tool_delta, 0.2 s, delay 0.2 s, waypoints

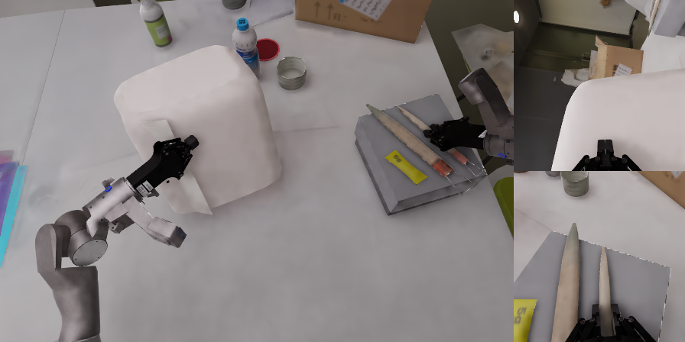R 327 730 446, -46 68 57, 78 1 62, 14. L -172 591 362, 73 1 68, 11 98 -13, 0. Camera 854, -8 89 44, 100 9 0

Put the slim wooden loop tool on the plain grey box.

R504501501500500500493 L490495498501497499500
